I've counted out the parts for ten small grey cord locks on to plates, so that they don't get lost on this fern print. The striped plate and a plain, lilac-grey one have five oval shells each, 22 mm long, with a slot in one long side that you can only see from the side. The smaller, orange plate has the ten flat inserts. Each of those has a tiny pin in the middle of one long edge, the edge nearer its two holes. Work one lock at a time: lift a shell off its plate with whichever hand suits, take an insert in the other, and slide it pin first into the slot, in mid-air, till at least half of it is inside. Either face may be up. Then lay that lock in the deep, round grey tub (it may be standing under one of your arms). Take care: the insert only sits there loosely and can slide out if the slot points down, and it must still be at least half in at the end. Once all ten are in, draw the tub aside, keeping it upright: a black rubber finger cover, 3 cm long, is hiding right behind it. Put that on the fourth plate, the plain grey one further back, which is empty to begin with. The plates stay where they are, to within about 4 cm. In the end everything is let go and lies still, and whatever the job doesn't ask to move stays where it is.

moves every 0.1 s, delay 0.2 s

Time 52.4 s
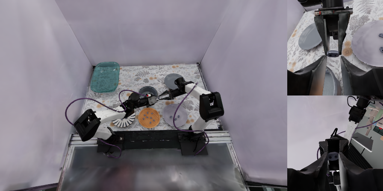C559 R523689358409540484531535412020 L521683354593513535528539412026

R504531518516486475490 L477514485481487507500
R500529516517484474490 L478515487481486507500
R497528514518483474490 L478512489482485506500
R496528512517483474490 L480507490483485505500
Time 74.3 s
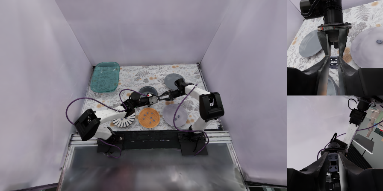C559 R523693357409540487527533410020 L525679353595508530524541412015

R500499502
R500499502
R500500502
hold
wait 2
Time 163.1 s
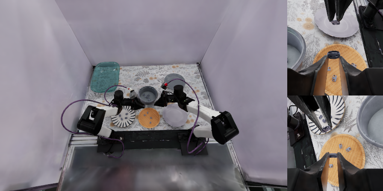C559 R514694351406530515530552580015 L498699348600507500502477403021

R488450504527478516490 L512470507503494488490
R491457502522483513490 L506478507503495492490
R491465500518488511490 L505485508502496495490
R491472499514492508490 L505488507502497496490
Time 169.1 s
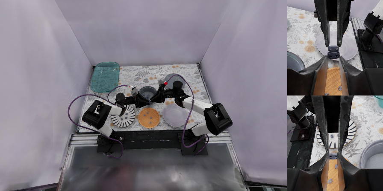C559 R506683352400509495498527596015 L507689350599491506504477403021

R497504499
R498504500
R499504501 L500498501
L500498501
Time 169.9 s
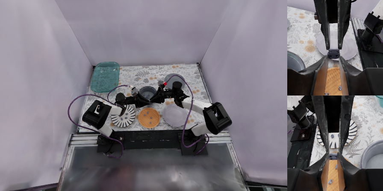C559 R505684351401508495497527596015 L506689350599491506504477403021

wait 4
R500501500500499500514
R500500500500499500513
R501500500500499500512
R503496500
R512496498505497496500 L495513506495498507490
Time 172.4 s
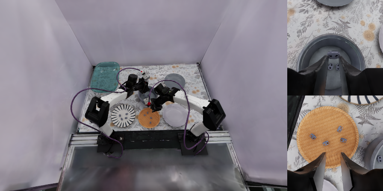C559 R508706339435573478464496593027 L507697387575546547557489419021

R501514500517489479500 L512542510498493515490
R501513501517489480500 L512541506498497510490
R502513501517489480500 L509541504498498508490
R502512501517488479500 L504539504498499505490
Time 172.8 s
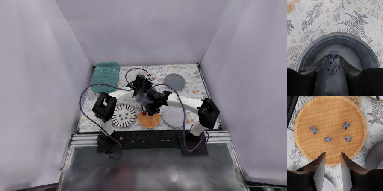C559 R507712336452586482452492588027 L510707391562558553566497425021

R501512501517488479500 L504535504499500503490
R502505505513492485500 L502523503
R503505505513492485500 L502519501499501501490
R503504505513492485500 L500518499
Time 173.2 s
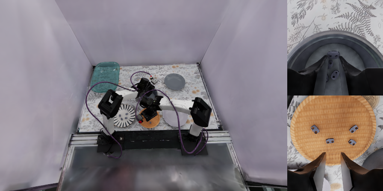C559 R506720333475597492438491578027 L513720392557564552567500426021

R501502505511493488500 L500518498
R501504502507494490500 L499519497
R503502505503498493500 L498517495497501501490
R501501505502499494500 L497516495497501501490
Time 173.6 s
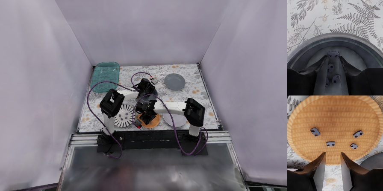C559 R506725332488599501432491572027 L513722393557564552568500426021

R500501504500499495500 L497517494497502502490
R500500503500499496500 L497519494497502502490
R500499501500499496500 L497519494497502502490
R499497501500499497500 L497520494497501502490
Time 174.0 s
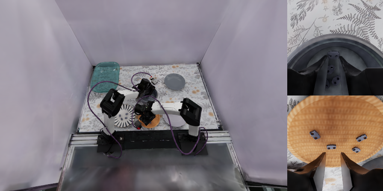C559 R507728333494600502431494572027 L514723393557563553568500426021

R499494501 L496520493497501502490
R499492502 L496519493497501502490
R499491502 L495518493496501502490
R499491502 L496517493496502502490
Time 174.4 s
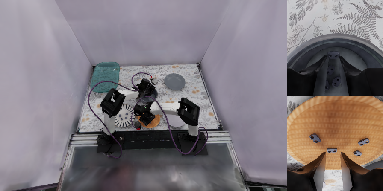C559 R507730333496600502430496572027 L514724393557563552568500426021

R499491502 L496517493496502502490
R500493502 L496517492496502502490
R501496501 L496516492497501502490
R503499500 L496515493497501502490
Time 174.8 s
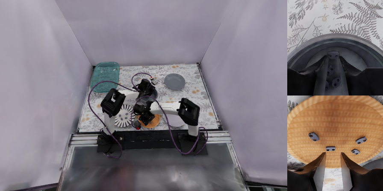C559 R506728333495600502430495572027 L514724393557564552568500426021

R502500500 L498511494498501501490
L499504498
hold
L502498500
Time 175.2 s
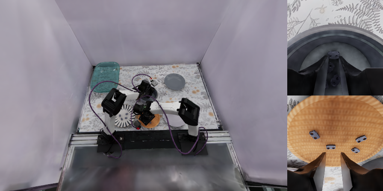C559 R506728333496600502430496571027 L512728392555566550568500426021

L502497500
L502498499
L501498499
hold
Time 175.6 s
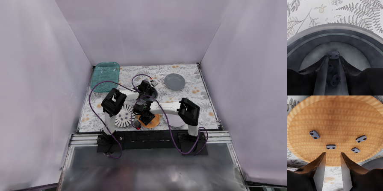C559 R506728333496600502430496571027 L513728392556566550568499426021

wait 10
R497502497500501500500 L500498501500500500514
R494504494499502500500 L500498501500500500509
R494504495 L500497500500500500508
R495503495 L500497500
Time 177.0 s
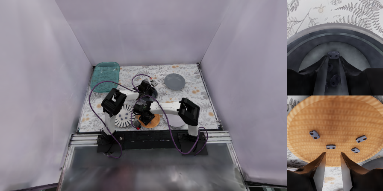C559 R506728333497600502430497571027 L513729391556566550567499426026

R497501496 L496493496497499502500
R497500497 L491490491495498503500
R497501497 L486478488492495504500
R497501497500502500500 L484466488491491504500
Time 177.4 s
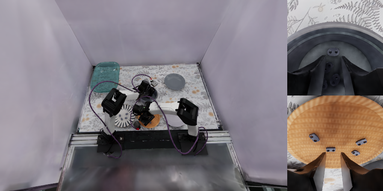C559 R506729333498600501430497571027 L512729391555567549567499426029

R497501497 L482456488491487503500
R498501498 L481452489492483502500
R499501498 L482461489492483502500
L476467487491482502500
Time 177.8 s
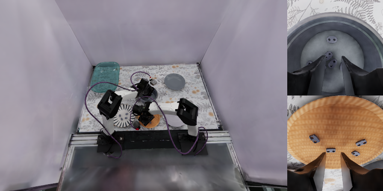C559 R505729333498600501430497572027 L508720387551572547570496429029

L471470486490480502500
R500501500 L472475487491481502500
R500502500 L468475485491480501500
L463477486491478501500
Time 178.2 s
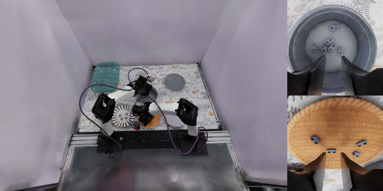C559 R505729332498600501431497572027 L504711383546575548578493438029

L466485489491480502500
L460493486490479503500
L457501482488478504500
L462504484490481503500
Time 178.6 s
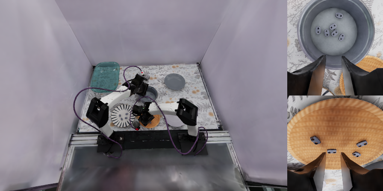C559 R505729332498600501431498573027 L496702377538578549587488451029

R501504499499500498500 L459509479489480504500
R503507499499500497500 L459514474488480504500
R503508499499500497500 L461516474488481505500
R502504499 L460517472489481505500
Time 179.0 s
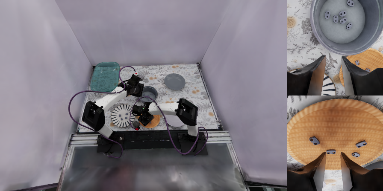C559 R505730332498600501431498573027 L487701372531582548593486465029

L461518471489480504500
L460520468489480504500
L461522466490480504500
L463523466491481504500
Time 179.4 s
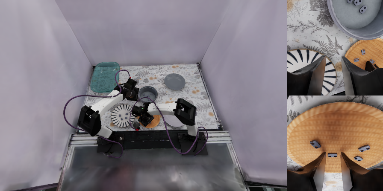C559 R506732332500600501431500572027 L478705363523587543597485479029

L465525464491482504500
L472520475492485504500
L473522476492485505500
L474524476493486505500
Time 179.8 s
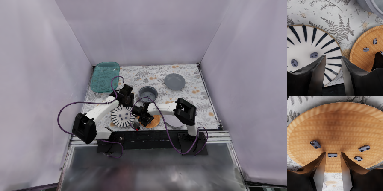C559 R506732332500600501431500573027 L470711352518590539598484492029

L472528472492486506500
L474524475493487505500
L481516486495489504500
L484516489494491506500
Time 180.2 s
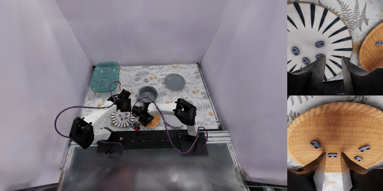C559 R506732332500600501431500573027 L464717344513593535599485501029

L487517490494493507500
L487519489493494508500
L487520489492494508500
L488519490492495508500
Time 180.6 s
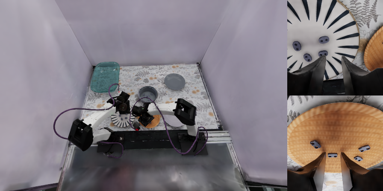C559 R506732332500600501431500573027 L462720342511594533599486506029

L489517491493495508500
L489517490493496507500
L489516490493495507500
L489515491494496507500
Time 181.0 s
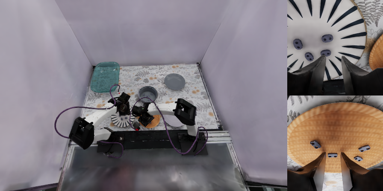C559 R506732332500600501431500573027 L461723340508595529599489508029

L491512493495496507500
L491510494496496506500
L492509495497496506500
L491509496497496506500
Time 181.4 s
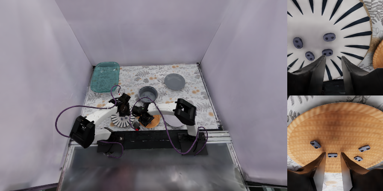C559 R506732332500600501431500573027 L461725339506596527599491508029

L491508496497496506500
L492507497497497505500
L494504497498498503500
L496502497
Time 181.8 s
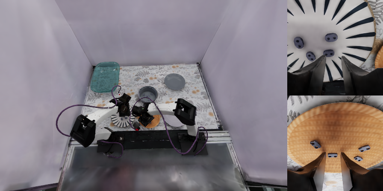C559 R506731332500600501431500573027 L460726338503597525599494510029

L497501497
L498500497
hold
hold
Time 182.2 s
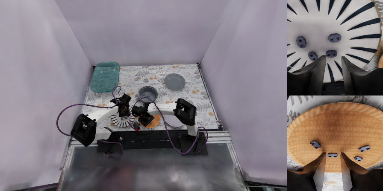C559 R506731332500600501431500573027 L459727338501597524599496512029

hold
hold
hold
L500501500499499500500
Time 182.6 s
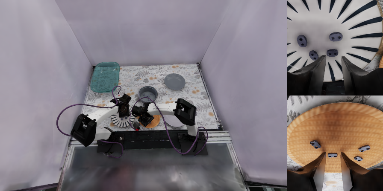C559 R506731332500600501431500573027 L458727337501597524599497512029

R500500499 L499503499499498500500
L498506497497498501500
L498508496496498502500
R500501499500499499500 L498510497495498503500
L498509497495499503500
R501502499 L499506498497499502500
R500503500 L500503500
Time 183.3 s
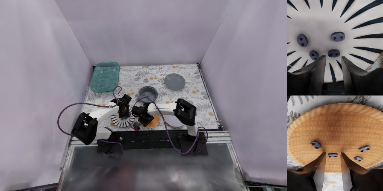C559 R506731331500600501431500572027 L458729336499598520599499513029

R500503500
R500503500
R501503500
R501502500
R501502500
R501503500
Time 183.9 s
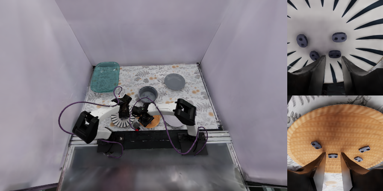C559 R506731331500600501431500572027 L457730335498598518599500513029

R501502500
R501502500
R501502500
R501502500
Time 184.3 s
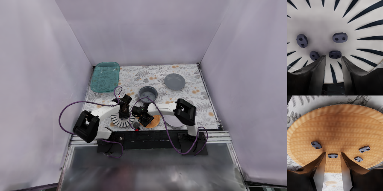C559 R506732331500600500431500572027 L457730335497598518599501514029

R501502500
R501502500
R501502500
R501502500
R501502500
R501502500
R501502500
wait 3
L500500500500500500471
L500500500499500500471
R500501500499500500473 L500500500499500500481
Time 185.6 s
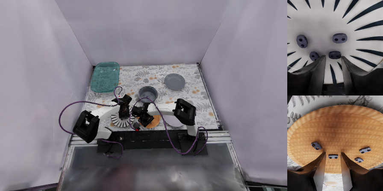C559 R506732331501600500431500572027 L457730336497598518599500514025

R500501500499500500473 L500500500499500500480
R500501500499501500484 L500500500500500500480
hold
R500489502497503505500 L503489501503505495490
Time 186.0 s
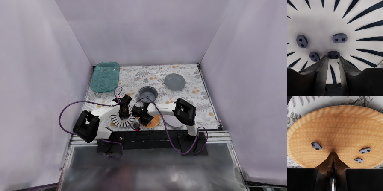C559 R506732331501600500430500572000 L457730336497598518599501514020

R500479502494506510500 L507479502507509491490
R500471503491509515500 L512473504512513486490
R500464505489511520500 L516470505515516483490
R500461504488512523500 L518475503515519483490
R499464502487512523500 L520482502514520483490
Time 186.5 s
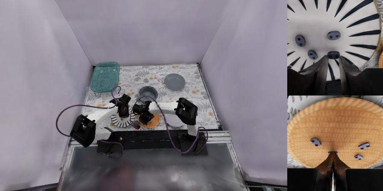C559 R506729333495600496434500575000 L459725337506596526599492508020

R497468501486512524500 L523484503514521483490
R494469502486512524500 L525483506515521482490
R494468503486512525500 L527481508517521481490
R493466503486512526500 L528480508518521480490
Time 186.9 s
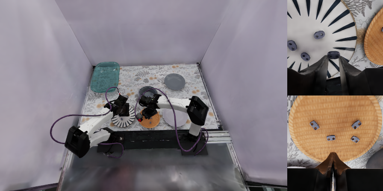C559 R508720336477596488444497583000 L464719338524590537597478490020

R493465503486512527500 L530479508519522479490
R492464503486512527500 L531478509519522479490
R491464503486512527500 L532477509520522479490
R491463504487511527500 L533476509521523479490
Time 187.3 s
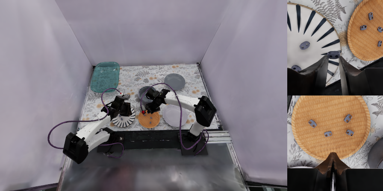C559 R510714338457588481456498590000 L470715340544579543589465471020

R492462504487511527500 L533474509522523478490
R492461505487511528500 L533472509523523478490
R492460505487511528500 L533470509523523477490
R492459506487510528500 L533469508524523477490
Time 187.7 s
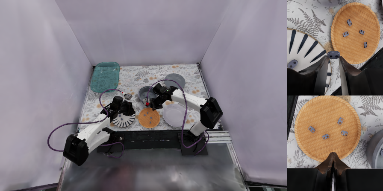C559 R510707341438576479468501595000 L478712342563564544576457452020

R492457506487510528500 L532469508524523478490
R493456506488510529500 L531468506525523478490
R494456506488510529500 L530466506526523477490
R494455507489509529500 L529465505526523477490
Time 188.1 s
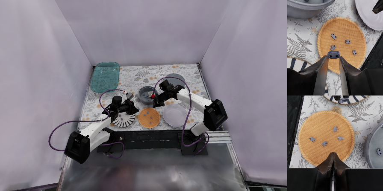C559 R511700345422560480481507598000 L485708344580545540559453435020

R494453509489509529500 L528464504526523477490
R495452509490509529500 L527461502527523476490
R495452509491508528500 L526459500527522476490
R495450509492508527500 L524459499527522476490
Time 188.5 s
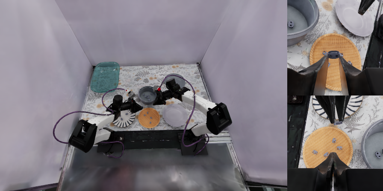C559 R511693348409540486493517598000 L494704348592524530538455419020

R494450510494506524500 L521458497526520478490
R495453509496504521500 L520457495525519479490
R494461506500502516500 L517455495522514483490
R494471502502500512500 L514458496519510488490
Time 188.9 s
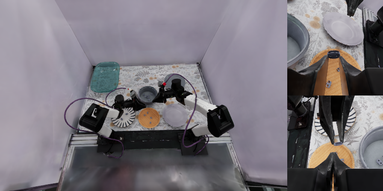C559 R510687351403522494500527596000 L500702350598507519520461410020

R494482500502499508500 L510466493514507492490
R494490497502498505500 L508474495510505495490
R494497496501498503500 L507478496508504496490
R494500495501498503500 L507479497507503497490
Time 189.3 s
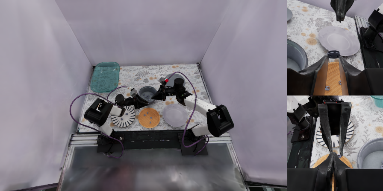C559 R508680354401511497500529596000 L504694351599493510508472404020

R494501495502499503500 L506480497506502497490
R496499496502499503500 L504483497505502498490
R497496498502500502500 L502485497505502498490
R498493499503500502500 L501486498505501498490
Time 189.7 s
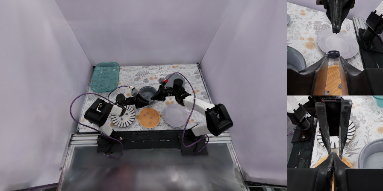C559 R507681353401510496499530596000 L506692350599492508505474404020

R498494499502500502500 L501487498505501498490
R498494499502499502500 L500487498505501498490
R498494499502499502500 L500488498505501498490
R499495499 L500492499503501499490
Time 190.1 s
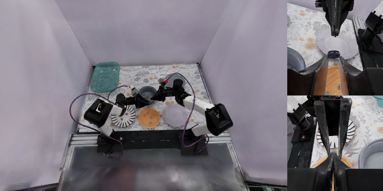C559 R507681353401510496499529596000 L506691350599492507505474404020

R499496499 L501497499
R500498499
hold
hold
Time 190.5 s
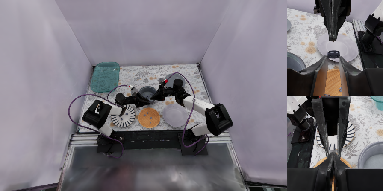C559 R506680353400509496499528596000 L506688350599490507504477403020

hold
hold
hold
R500500499500500500526 L494492505
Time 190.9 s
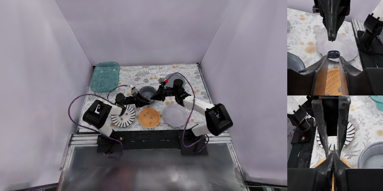C559 R506680353400508496499528596000 L507688350599490506504477403020

R500499499500500500526 L488483509
R505507495503497495523 L484474512
R511514491507494490500 L480471515
R510520488510491485500 L481476514
R507519488514489482500 L482481512495501501490
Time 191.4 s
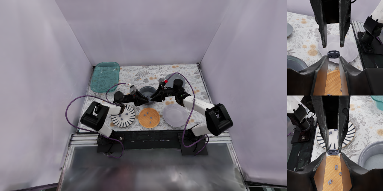C559 R507681352401510495498528596026 L504682352599489505503481402020

R503520488516488480500 L484485510494501501490
R502525485516487478500 L485485509494501501490
R503532486515488476500 L487486508494500501490
R504536488514489475500 L488486507495500501490
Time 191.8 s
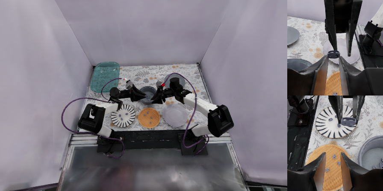C559 R507685349404525487491516598027 L499674356599489505503482402020

R505536489514489474500 L490489506495500501490
R505533490515489474500 L490491506495500501490
R504529491516489475500 L492494506494500500490
R504528493516489475500 L493496505495499500490
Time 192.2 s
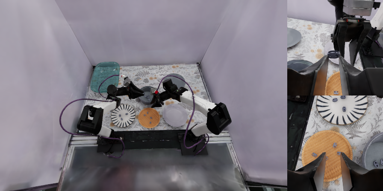C559 R506693344414547480481506598027 L496670358599489504502482402020

R504528494516489475500 L495498504495499500490
R504527496516489475500 L496499504497499500490
R505526496516489475500 L496499504497499500490
R505525497517489476500 L496500504497498500490
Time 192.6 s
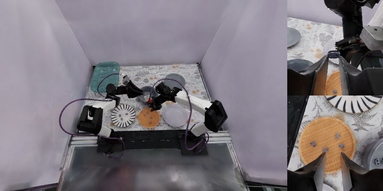C559 R505701339429567479469497595027 L495668358599490504502480402020

R505524498517489476500 L496500504497498500490
R505524499517490476500 L496500504497498500490
R505523500517490476500 L497500504497498500490
R505522500517489476500 L498500502
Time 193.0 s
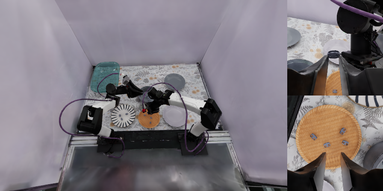C559 R504708336444581481458492590027 L495668359599490504502480402020

R505521501517489476500
R505520502517489476500
R506520503517489476500
R507518504516490477500
